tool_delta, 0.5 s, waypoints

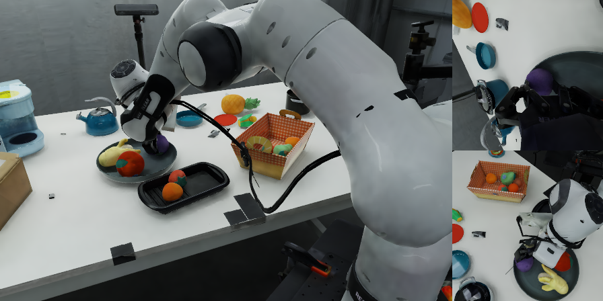R -229 559 1004, 8 89 46, -3 46 -89, 61. Camera 602, 0 50 86, 100 0 0

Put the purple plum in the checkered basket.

R555477409495504514460
